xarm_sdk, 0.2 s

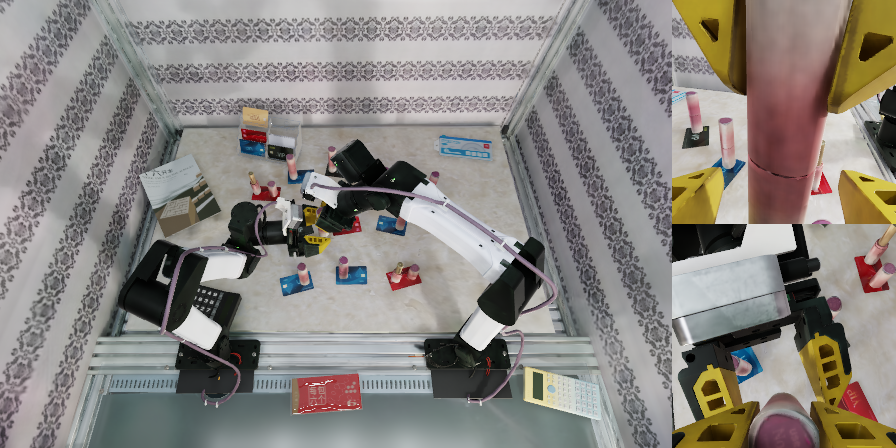R 249 42 252, 15 62 -77, 97 -23 1, 24. L 249 38 192, 8 -100 -1, -99 -8 6, 57. Camera -174 0 957, 50 1 -87, 0 -100 -2
right.set_servo_cartesian([248.7, 41.7, 252.2, 179.4, -39.4, 77.0])
right.set_gripper_position(217)
left.set_servo_cartesian([248.9, 38.0, 191.7, 100.4, -86.3, -5.8])
left.set_gripper_position(517)

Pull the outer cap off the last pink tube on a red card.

right.set_servo_cartesian([249.4, 42.4, 250.8, 179.7, -39.5, 77.0])
right.set_gripper_position(0)
left.set_servo_cartesian([249.2, 36.3, 194.9, 87.5, -88.8, 7.5])
left.set_gripper_position(524)
